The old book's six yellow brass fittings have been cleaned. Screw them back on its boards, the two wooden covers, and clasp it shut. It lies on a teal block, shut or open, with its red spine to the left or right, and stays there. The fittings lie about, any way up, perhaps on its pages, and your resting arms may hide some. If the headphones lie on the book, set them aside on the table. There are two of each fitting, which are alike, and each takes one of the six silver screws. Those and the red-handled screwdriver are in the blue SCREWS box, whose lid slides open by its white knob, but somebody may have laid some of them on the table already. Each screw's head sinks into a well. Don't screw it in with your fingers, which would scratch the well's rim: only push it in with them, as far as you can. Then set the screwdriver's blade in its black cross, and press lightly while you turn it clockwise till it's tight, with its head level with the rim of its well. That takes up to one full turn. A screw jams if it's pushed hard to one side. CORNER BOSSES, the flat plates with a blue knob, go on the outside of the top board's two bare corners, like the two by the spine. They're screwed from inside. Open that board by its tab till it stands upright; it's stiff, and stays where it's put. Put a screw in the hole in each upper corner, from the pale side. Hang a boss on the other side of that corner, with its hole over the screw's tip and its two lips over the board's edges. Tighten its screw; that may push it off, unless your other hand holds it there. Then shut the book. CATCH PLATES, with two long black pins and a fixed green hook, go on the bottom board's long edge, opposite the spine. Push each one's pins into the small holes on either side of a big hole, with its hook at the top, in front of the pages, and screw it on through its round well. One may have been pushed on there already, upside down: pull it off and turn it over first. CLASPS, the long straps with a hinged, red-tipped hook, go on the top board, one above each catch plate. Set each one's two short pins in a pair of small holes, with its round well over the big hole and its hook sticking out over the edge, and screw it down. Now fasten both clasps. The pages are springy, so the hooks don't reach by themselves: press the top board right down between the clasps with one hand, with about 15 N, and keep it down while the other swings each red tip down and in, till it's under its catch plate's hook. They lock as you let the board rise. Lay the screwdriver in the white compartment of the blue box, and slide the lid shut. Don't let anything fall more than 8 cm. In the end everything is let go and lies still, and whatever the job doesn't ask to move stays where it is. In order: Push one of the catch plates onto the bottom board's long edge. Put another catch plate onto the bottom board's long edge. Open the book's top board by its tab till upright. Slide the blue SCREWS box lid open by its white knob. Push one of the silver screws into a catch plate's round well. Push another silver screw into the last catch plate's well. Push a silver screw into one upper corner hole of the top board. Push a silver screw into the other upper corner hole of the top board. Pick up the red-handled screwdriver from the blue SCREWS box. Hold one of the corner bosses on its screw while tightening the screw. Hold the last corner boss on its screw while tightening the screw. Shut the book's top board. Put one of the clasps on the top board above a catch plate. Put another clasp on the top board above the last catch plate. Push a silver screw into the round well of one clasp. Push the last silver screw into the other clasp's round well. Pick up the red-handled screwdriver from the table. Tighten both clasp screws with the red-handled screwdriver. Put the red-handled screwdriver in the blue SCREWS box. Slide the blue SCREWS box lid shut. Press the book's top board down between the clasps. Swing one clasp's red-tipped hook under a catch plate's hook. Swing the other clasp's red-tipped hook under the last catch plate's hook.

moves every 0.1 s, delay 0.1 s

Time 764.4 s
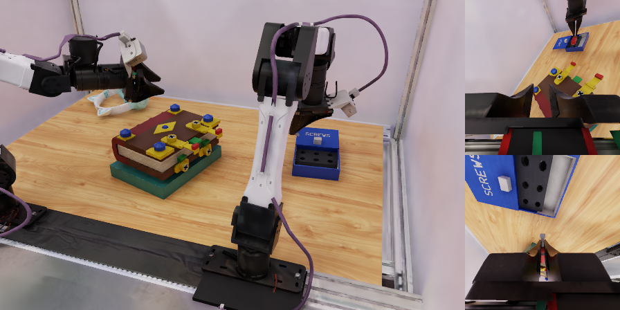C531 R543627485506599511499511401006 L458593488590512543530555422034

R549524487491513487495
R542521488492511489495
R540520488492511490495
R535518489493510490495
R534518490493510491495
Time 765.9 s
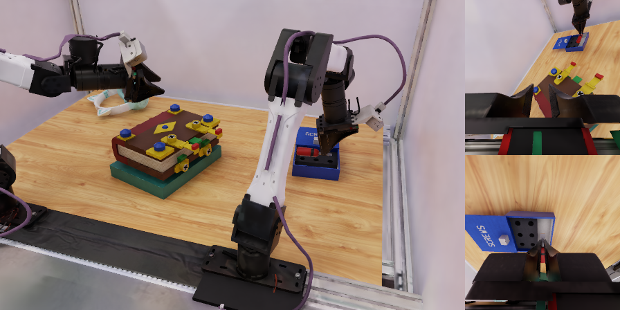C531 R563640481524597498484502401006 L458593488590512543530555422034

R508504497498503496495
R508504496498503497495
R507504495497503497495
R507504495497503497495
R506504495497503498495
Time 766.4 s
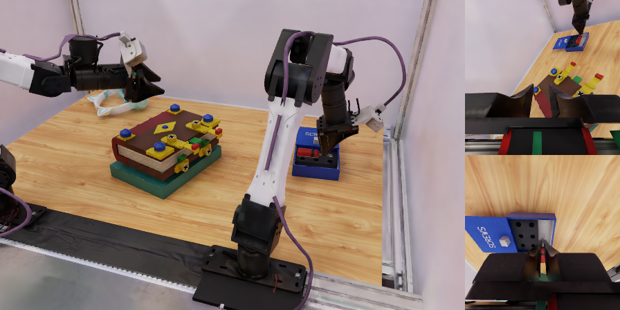C531 R563640481525597499483503401006 L458593488590512543530555422034

R504504495497502498495
R503503496
R502502497
hold
hold
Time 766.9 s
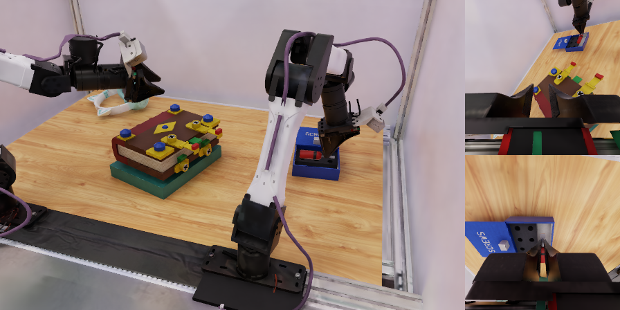C531 R565641481528596496481501402006 L458593488590512543530555422034

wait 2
R501508497498499502495
R503515495497499503495
R503515495496498503495
R501516497498498502495
R499512500
R499510502
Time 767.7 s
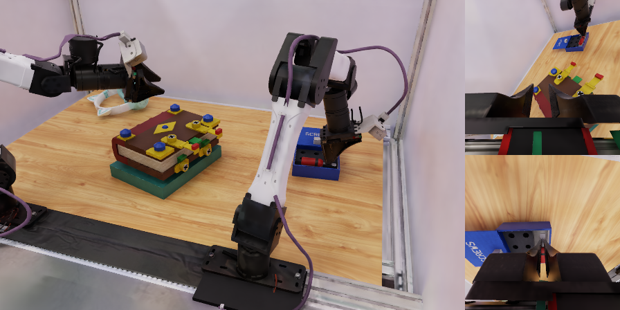C531 R566646478526596491480497402006 L458593488590512543530555422034

R499507503501497500495
R499507505501497500495
R498508505501497500495
R497509505
R496509505
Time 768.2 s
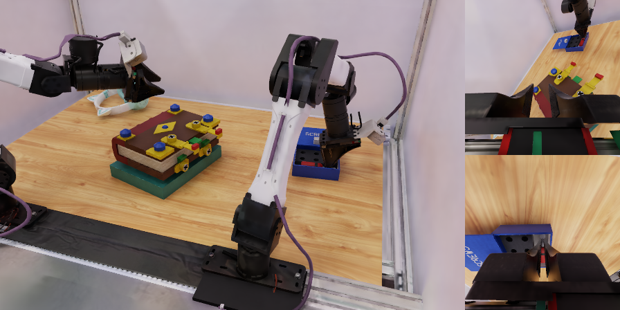C531 R566650479526596492480497402006 L458593488590512543530555422034

R496506505502497500495
R496503505502497500495
R496501505
R496499505
R496499505
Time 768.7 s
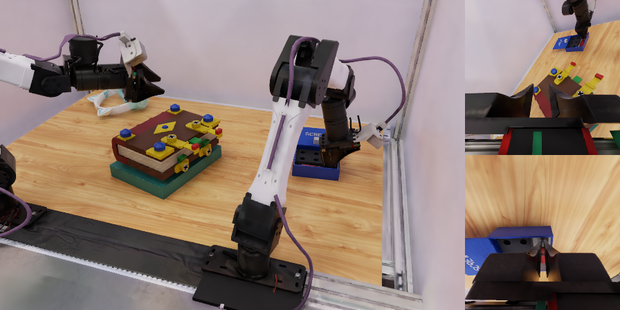C531 R566651478526596492480497402006 L458593488590512543530555422034

R496500504
R496500504
R497500503
R498500503
R498500503501499500514
R498500503501500500508
R498499503501500500506
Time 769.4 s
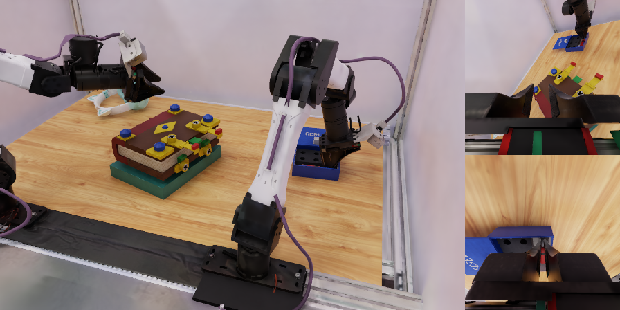C531 R566652479527596493481498402015 L458593488590512543530555422034

R497498502
R497498501
R498498500
R499498500
R502484500
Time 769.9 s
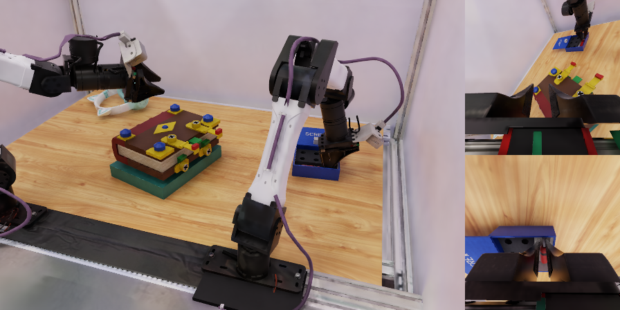C531 R566652479527596493482498402013 L458593488590512543530555422034

R504471500502500500500
R505464501
R505461502
R502460501
R501459499
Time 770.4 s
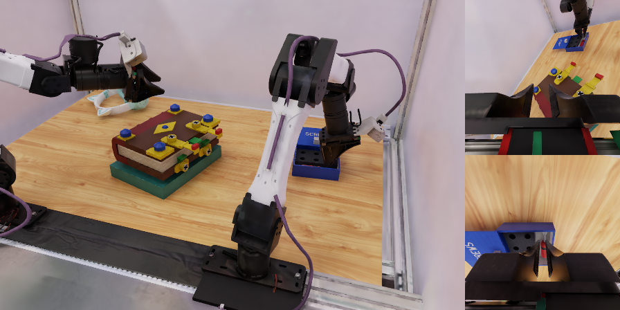C531 R566646480526596493482498402013 L458593488590512543530555422034

R497460511501499495523
R492461523499499491523
R491464530499500488517
R490475535496501485500
R493489530493504485500
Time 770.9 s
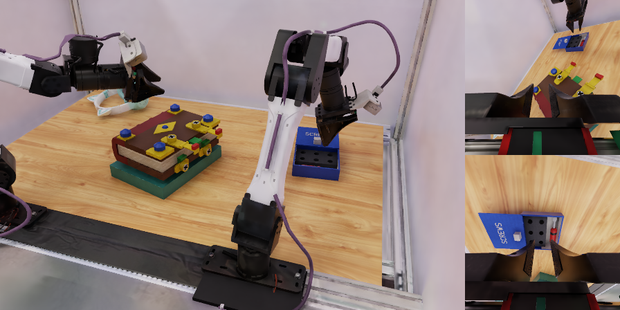C531 R562631491535594499486504401035 L458593488590512543530555422034

R500495525492506485500
R505496512493506488500
R507498507494505488500
R509501505494505489500
R508503509495504489500
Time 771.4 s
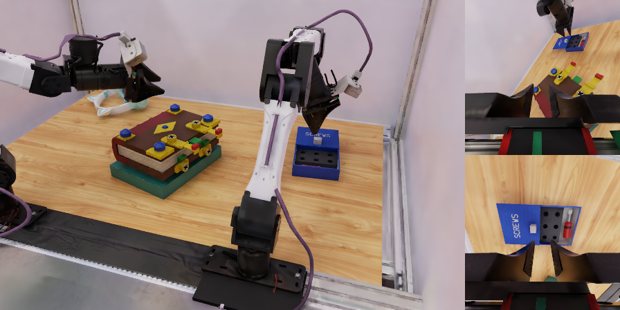C531 R560631501545589493484501401035 L458593488590512543530555422034

R508506509496504490500
R505506506496503491500
R506502504497502491500
R508499505498502491500
R508499505497502492500
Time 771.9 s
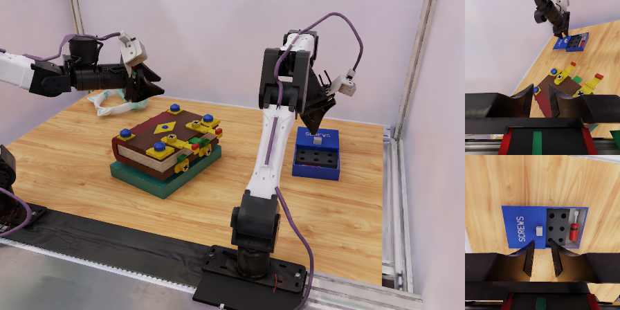C531 R560634505551586491483500402035 L458593488590512543530555422034

R507500506497502492500
R507502503497502493500
R505502496496502494500
R506499494497502495500
R507497495498502495500
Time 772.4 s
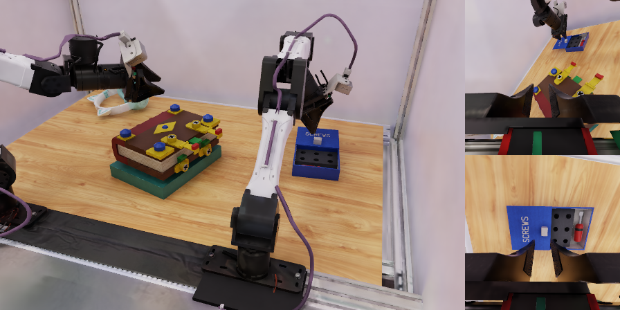C531 R560635508554583490482500402035 L458593488590512543530555422034

R507497496498502496500
R507497496498502496500
R506498497498501497500
R504500497498501498500
R503501498
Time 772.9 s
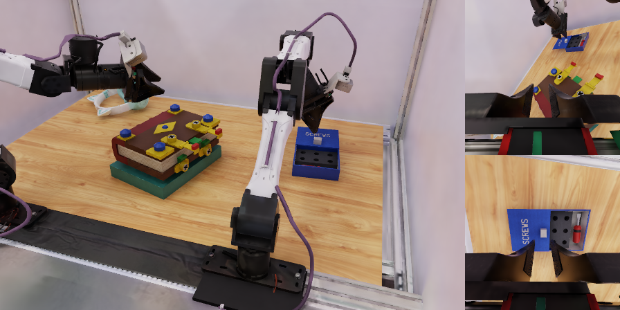C531 R561634507557582488481498402035 L458593488590512543530555422034

hold
hold
hold
hold
R504506500
